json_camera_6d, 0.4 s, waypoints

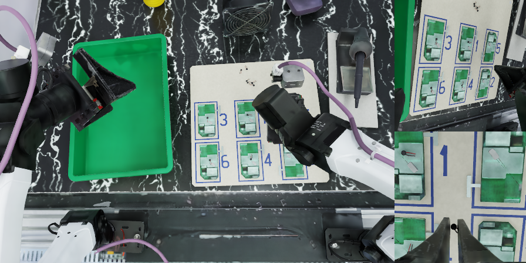R 182 -16 796, 0 -33 94, 100 -6 -2, 5. L -156 -70 659, 49 -46 74, 65 -37 -66, 87. Camera 850, -8 -30 -95
{"right": {"position": [0.182, -0.016, 0.796], "rotation": [-0.067, -0.942, -0.328, 0.998, -0.063, -0.024], "gripper": 0.005}, "left": {"position": [-0.156, -0.070, 0.659], "rotation": [-0.581, -0.805, -0.119, 0.652, -0.373, -0.660], "gripper": 0.087}}

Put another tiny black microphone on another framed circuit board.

{"right": {"position": [0.210, 0.028, 0.781], "rotation": [-0.027, -0.931, -0.364, 1.000, -0.026, -0.009], "gripper": 0.001}, "left": {"position": [-0.156, -0.070, 0.659], "rotation": [-0.580, -0.805, -0.121, 0.652, -0.371, -0.661], "gripper": 0.088}}
